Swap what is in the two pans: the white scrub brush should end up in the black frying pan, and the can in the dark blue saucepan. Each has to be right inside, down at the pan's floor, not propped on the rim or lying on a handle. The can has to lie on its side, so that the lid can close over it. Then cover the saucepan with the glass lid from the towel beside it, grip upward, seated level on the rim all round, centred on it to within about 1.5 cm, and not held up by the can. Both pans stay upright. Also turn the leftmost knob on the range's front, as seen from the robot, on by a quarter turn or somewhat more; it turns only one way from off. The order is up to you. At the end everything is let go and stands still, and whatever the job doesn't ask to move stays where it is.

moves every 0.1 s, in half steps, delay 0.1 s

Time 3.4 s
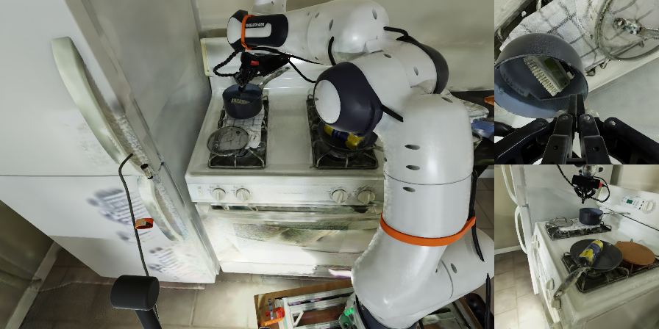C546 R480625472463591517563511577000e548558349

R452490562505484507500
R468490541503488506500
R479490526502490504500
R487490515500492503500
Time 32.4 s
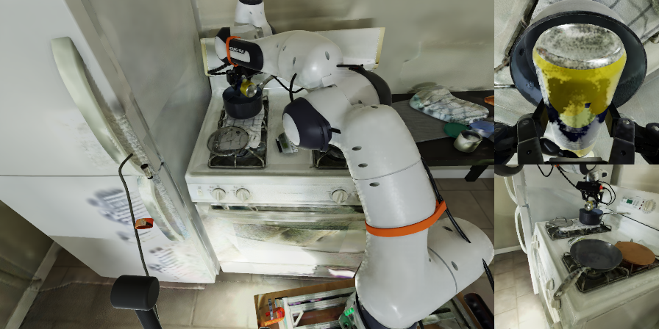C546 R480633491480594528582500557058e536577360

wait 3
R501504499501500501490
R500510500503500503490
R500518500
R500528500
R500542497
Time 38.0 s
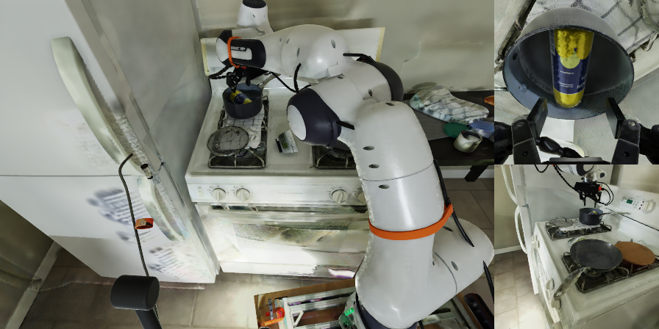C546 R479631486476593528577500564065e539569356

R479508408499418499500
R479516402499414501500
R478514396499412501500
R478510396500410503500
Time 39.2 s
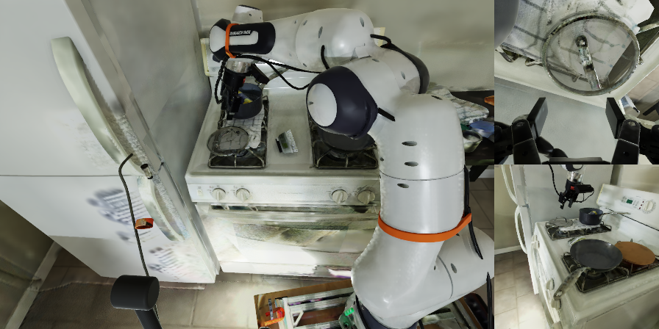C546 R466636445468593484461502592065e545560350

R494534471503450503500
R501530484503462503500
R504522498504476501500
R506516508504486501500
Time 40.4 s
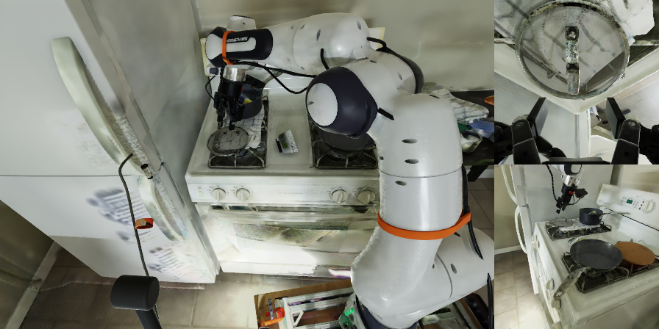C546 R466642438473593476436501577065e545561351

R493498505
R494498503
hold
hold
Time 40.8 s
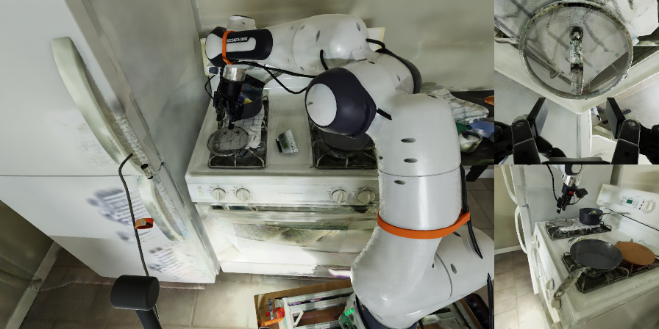C546 R465642439472593476436501577065e544562352

hold
hold
R500520500500500500474
R500534500500500500474
R500544500500500500478
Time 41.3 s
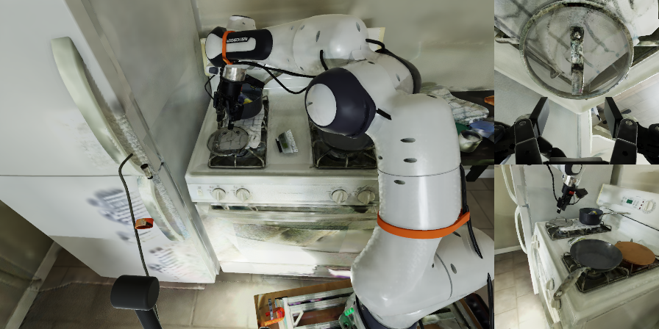C546 R465643439472593476436501577052e544563352

R501546499501500501487
R501540496
R503532494
R504526493
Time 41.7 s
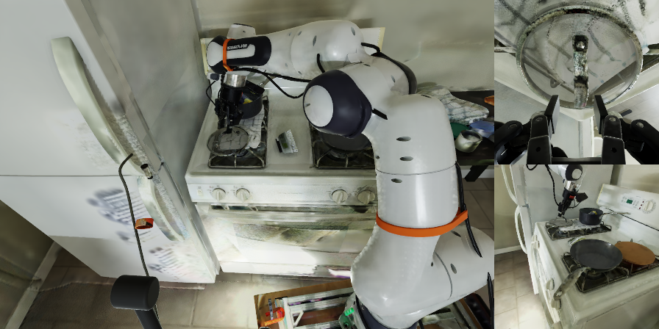C546 R464648440472593476436501577040e544564354

R504522493
R504522493
R505524491
R505520491
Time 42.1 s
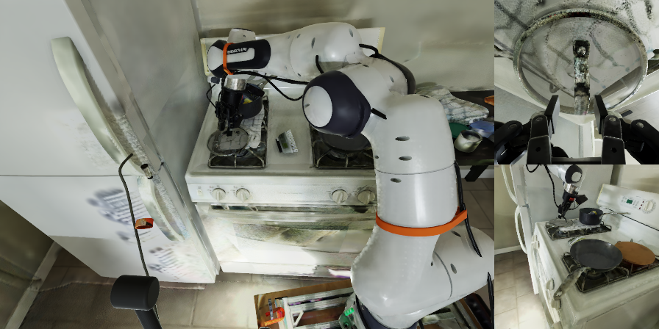C546 R464651440472593476436501577040e544565354

R505514491
R505508491
R505504494
R507502493
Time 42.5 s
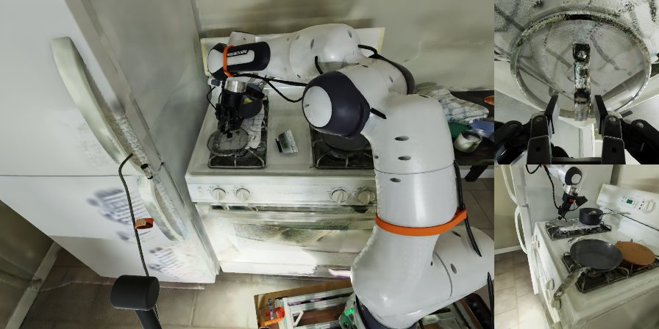C546 R464653440472593476436500577040e544565354

R507500493
R507496493
R505494494
R506492497
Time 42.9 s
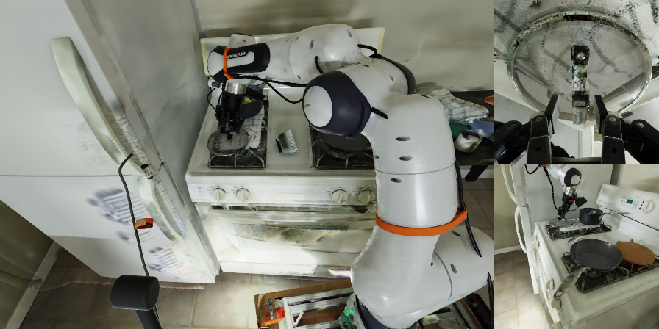C546 R464654439472593476436500577040e544565354

R504496498
hold
hold
hold
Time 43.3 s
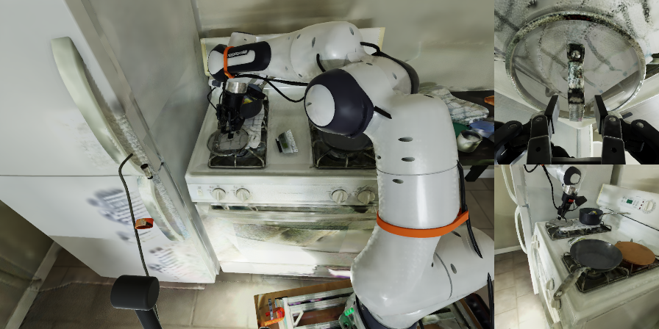C546 R465653439472593477436500577040e544563353

R496502502
R496500502
R496500502
R496500502
R496500502
R496500502
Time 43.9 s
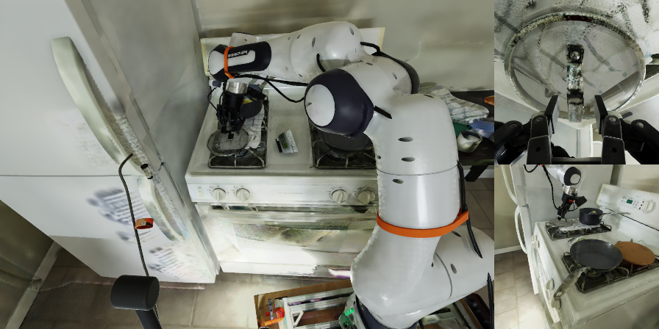C546 R465653439472593476436500577040e544563353

hold
R497500503500500500460
R497500503500500500460
R497500503500500500463
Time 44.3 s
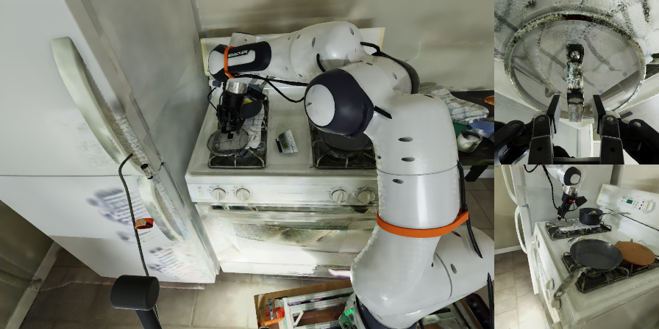C546 R465653439472593476436500577031e544563353

R497500503500500500473
R497500503500500500483
R499500501499500499483
R499500501499500499483
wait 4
R499470501500504500490
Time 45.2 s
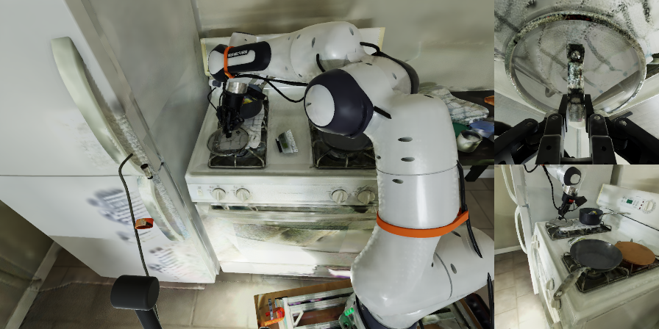C546 R465653439472593476436500577016e544564353

R499440501500506500490
R499404501500528500490
R500372497499550499490
R504354493499568499490
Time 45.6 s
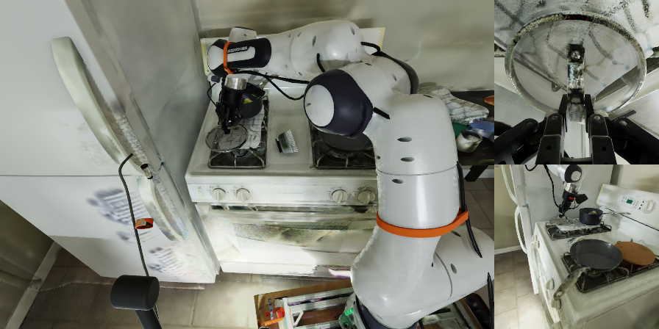C546 R464646441469593479443500582016e545562352

R509344490500576497490
R519366509500584497490
R528394528500590497490
R538442562500590500490
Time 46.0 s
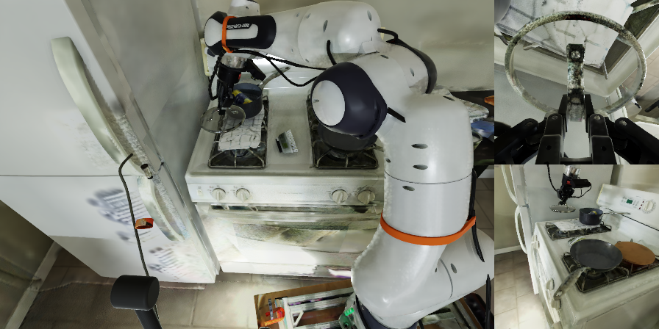C546 R464625445465593491477501597016e546556346

R544480586500588500490
R547506603500584500490
R543516613500582500490
R538514621501580499490
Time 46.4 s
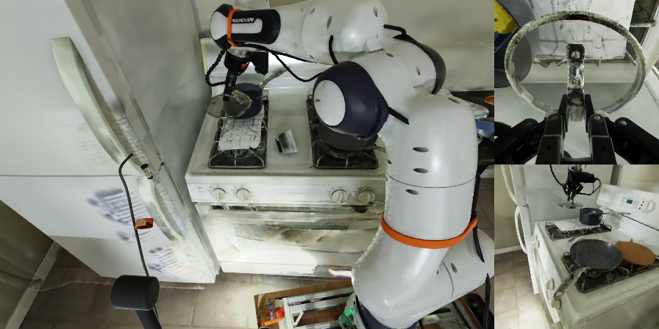C546 R469623456464593504514502599016e546556345

R534510629504578498490
R530504630504576498490
R530502630504576498490
R525500621506568500490
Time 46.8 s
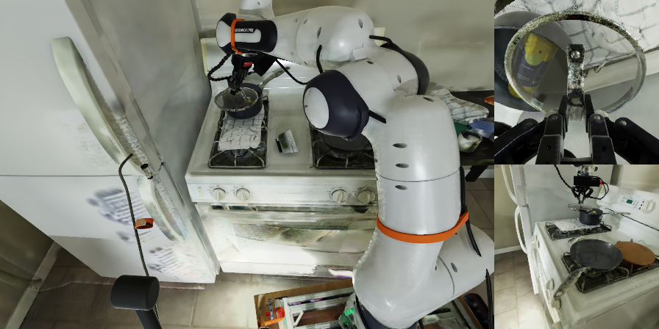C546 R475627472469594516549502587016e544562351

R523498611506560500490
R518494590506548500490
R516492571503538500490
R512488546503526500490
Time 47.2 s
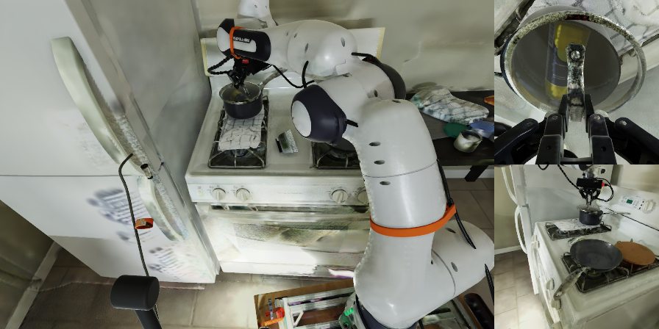C546 R478629486474593524571501571016e540571358

R511486529501518499490
R514484518501512499490
R515484511501510499490
R516484509501508499490
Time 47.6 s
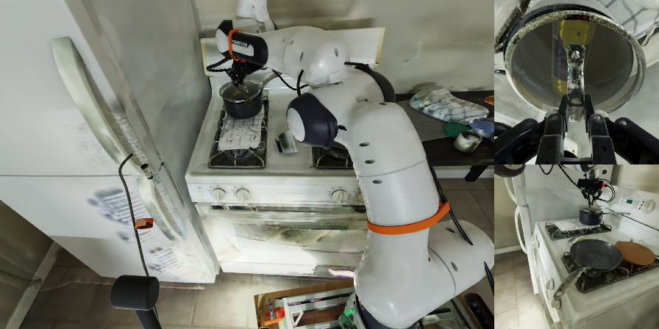C546 R477629489475593526575501566016e539576361

R517484508501508499490
R516488506501506499490
R511492502
R508498500
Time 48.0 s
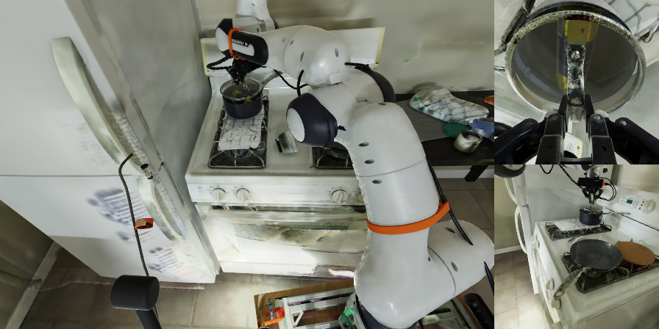C546 R479627490476593528577500564016e539576361

R504500498
hold
hold
R498500496
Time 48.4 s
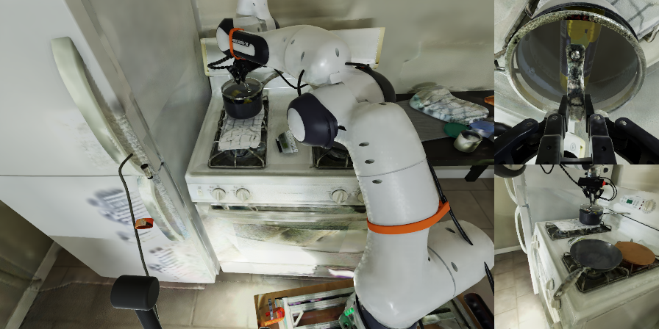C546 R480627491477593528577500563016e539576361

R498500496
R498500496
R498500496
R498500496
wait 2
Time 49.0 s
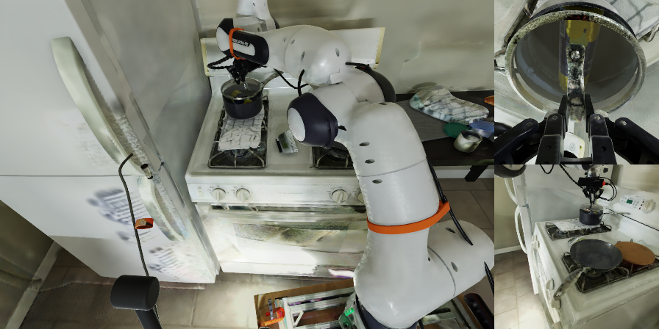C546 R479627491477593528577500564016e539576361

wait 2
R503508497
R503514497
R503518497
R501520499
R500520500
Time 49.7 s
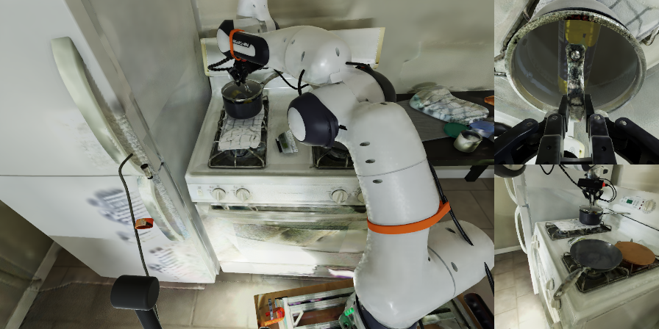C546 R480629490477594527577501564016e539576361

R499518501
R500514503
R500508503
R500508503
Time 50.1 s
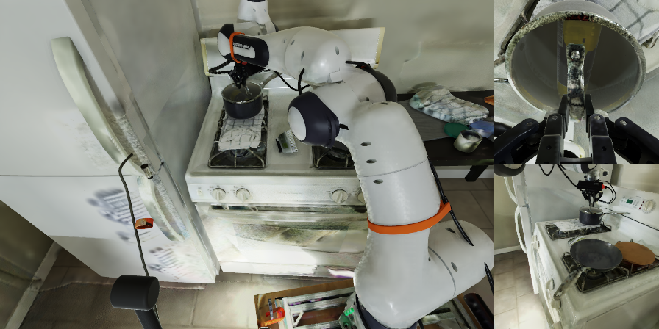C546 R480631490477594527577501563016e539575360

R500508503
R500508503
R500508503
R500508503
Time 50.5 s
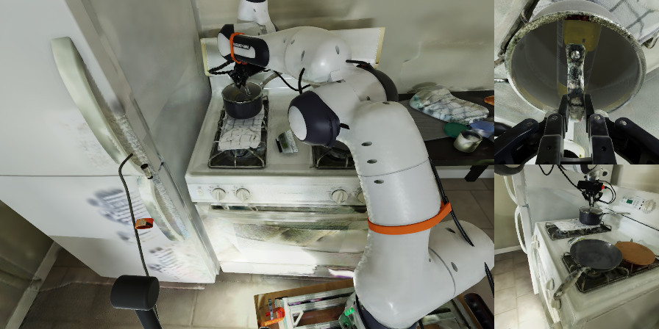C546 R480631490477593527577501563016e539575360

R501506501
R501506501
R501506501
R500506503
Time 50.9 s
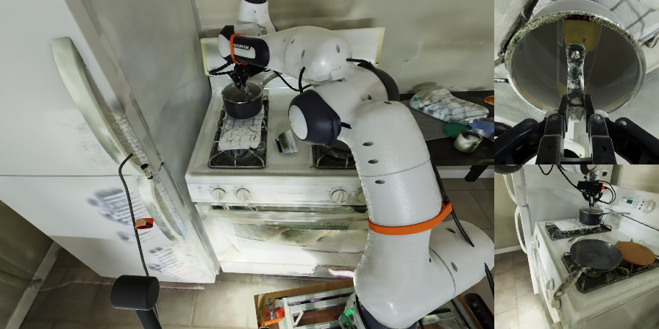C546 R480631490476593528577500563016e539574360

R499506501
R499504501
R499504501
R499504501
R499504501
R499504501
R499504501499500499540
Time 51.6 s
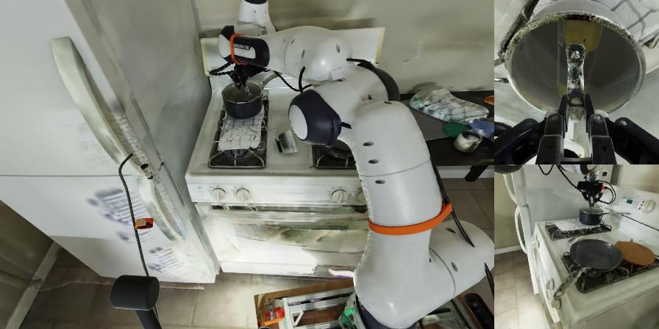C546 R480632490476593528577500564016e539574360

R499504501499500499540
R499504501499500499540
R499500501500500500540
R499494501500500500540
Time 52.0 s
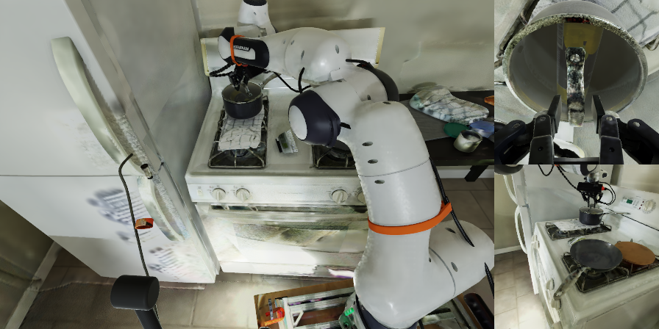C546 R480633490477593527577500564039e539574360

R499490501500500500538
R499490501500500500529
R499492501500500500520
R500496500500500500511
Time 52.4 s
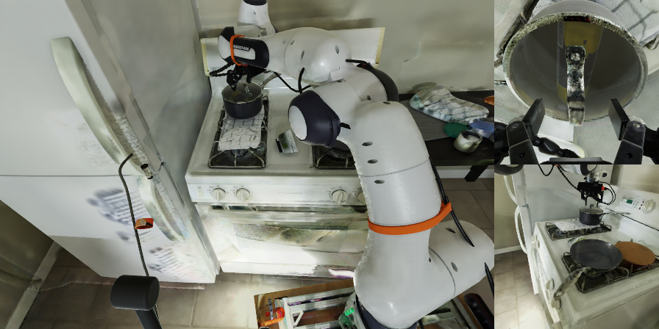C546 R480632490477593528577500564075e539574360

hold
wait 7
R513468485
R527434470
R558436431494510497500
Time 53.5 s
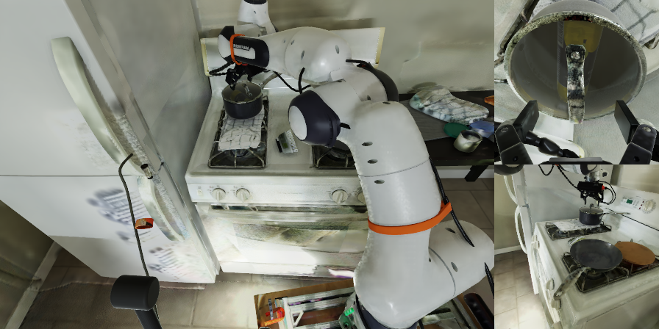C546 R480631490477593528577500564082e540573359

R586450391488518495500
R607484359483528492500
R619510337480536492500
R620540330480540492500
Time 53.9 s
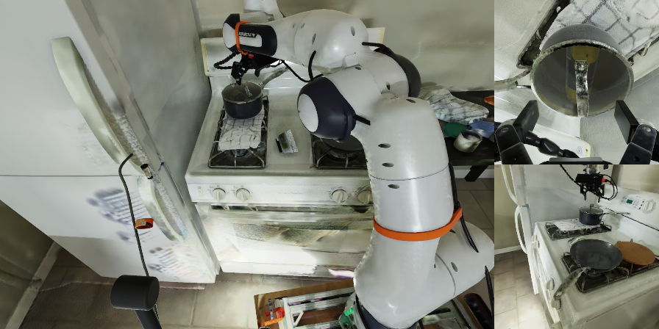C546 R489624482480595526581501559082e543563352

R615560329481542491500
R606584337484542491500
R598598346484542491500
R586610362488540492500
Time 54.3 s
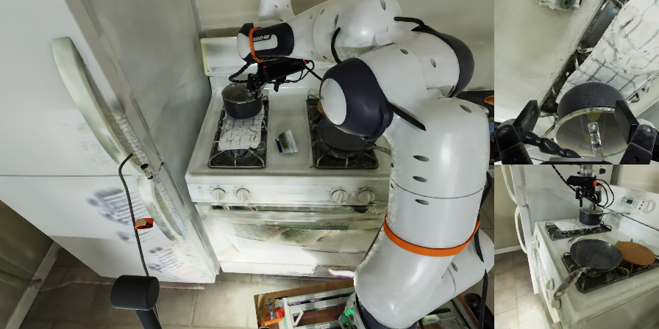C546 R505632463489598517591503542082e549550339

R576614375488538492500
R563604392491534495500
R552590407494530495500
R539566427498524496500
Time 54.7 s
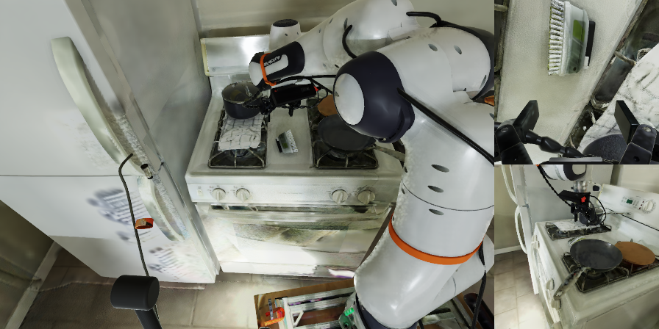C546 R516649448496599510596502527082e552546333

R530546441500520497500
R518522457501514499500
R510506468504510498500
R503496476506506500500
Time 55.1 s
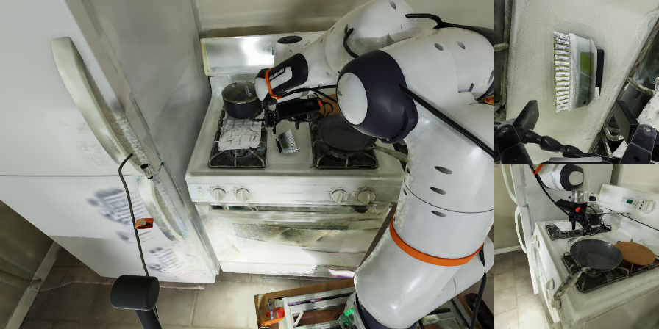C546 R521657442498600506598501519082e553546332

R501492482506506500500
R501494482506504500500
R501496482506504500500
R501498482
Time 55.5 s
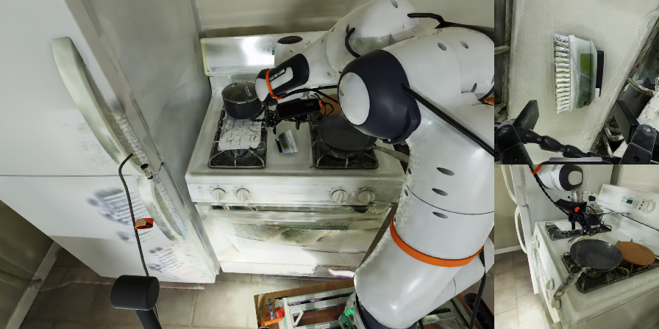C546 R521657442498600508598500518082e553545331

R502500483
R502500489
R503502497
hold
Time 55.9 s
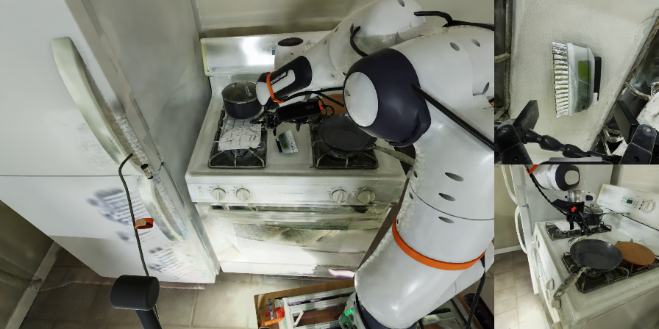C546 R521656439498600509598500517082e554544328

R500502506
R500502506
R499502504
R499502504
R499502504
R499502504
R499502504
R499502504
R497524506500502500500
R499542507
R499554507
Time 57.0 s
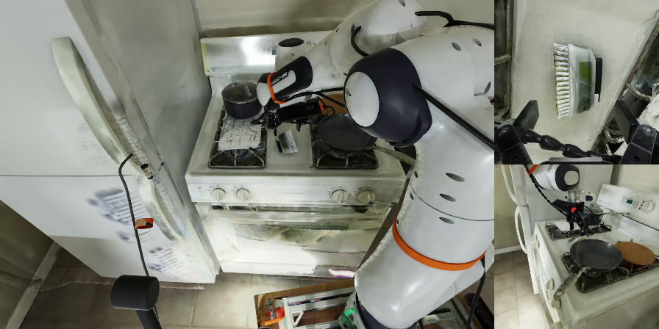C546 R521657439498600509599500517082e554544329

R499546504
R500540500
R500532500499504501500
R500526497
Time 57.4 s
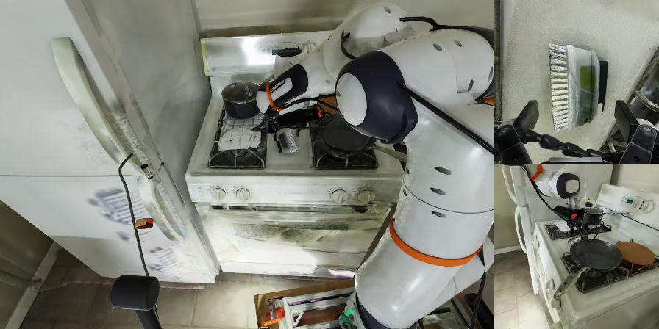C546 R521665440499600509599499517082e552546332

R500524497
R500522497
R500522497
R500522497
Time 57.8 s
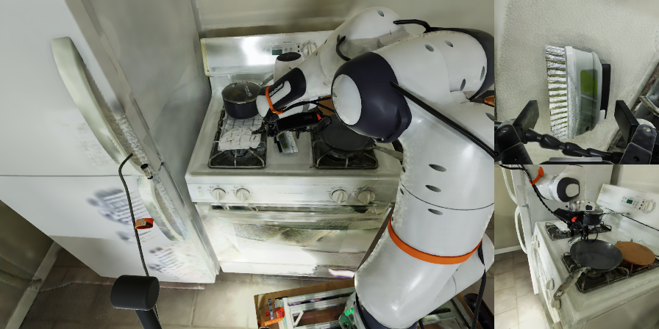C546 R521667440499600509599499517082e551547334

R500522497500506503500
R498516496
R500510494
R500504494
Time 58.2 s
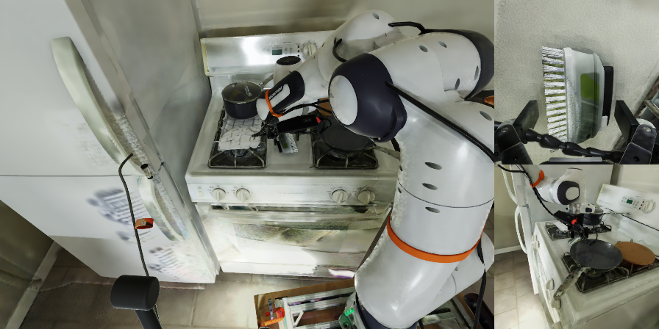C546 R521670441500600509599499516082e551548335

R500502494
R500502494
R500502494
R500502494
R500500494
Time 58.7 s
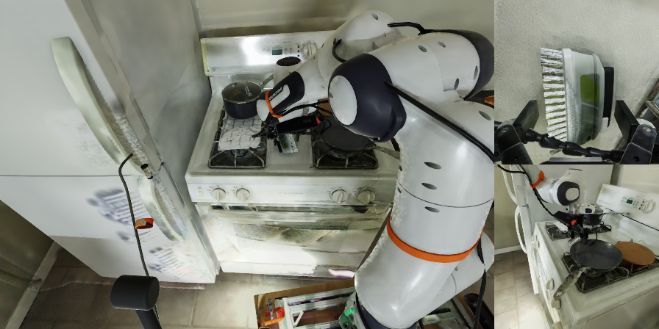C546 R521670440499600509599499515082e551548335

R498498496
R500496497
R500496497
R500496497
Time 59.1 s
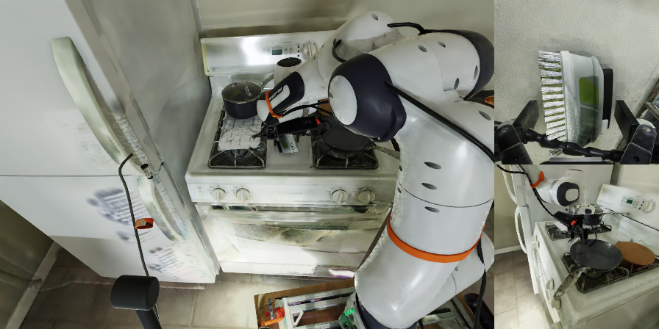C546 R521671440499600509599500514082e551548335

R500496497
R500496497
R500498497500498500460
R499498499500498500460
R499500499500498500460
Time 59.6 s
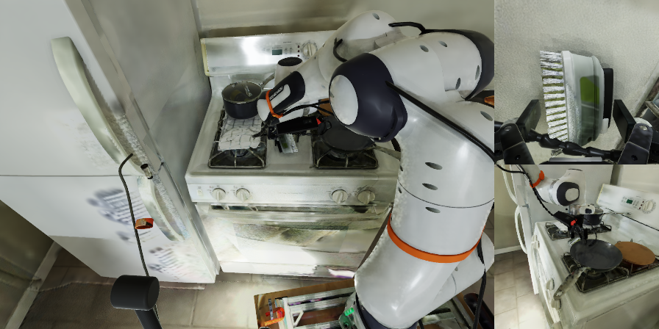C546 R521670440499600509599500514074e551547335

R499500499500498500460
R501502499499498499460
R500502500499498499460
R501502501499498499460
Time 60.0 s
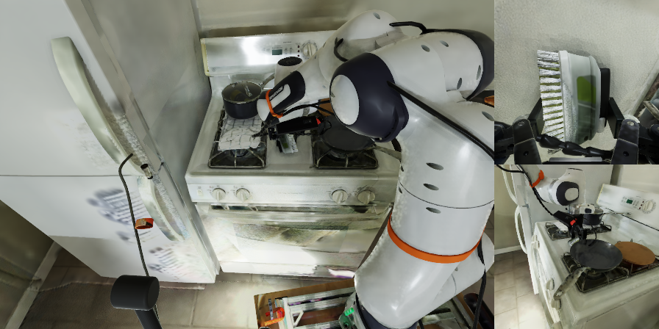C546 R521670440498600509599500514064e551547335

hold
hold
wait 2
R501470501
R501438501
